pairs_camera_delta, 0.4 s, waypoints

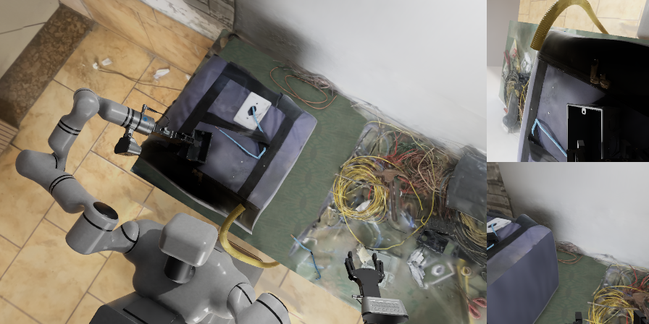R 327 263 1006, 5 -67 74, 100 7 -1, 62. L -166 -57 1155, 75 30 59, -63 3 78, 48. Camera 1520, -1 -22 -98

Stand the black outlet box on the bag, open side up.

L: position x=-3 y=-1 z=-1 rotation rx=+5.5 ry=-23.8 rz=+5.2 grip=-12
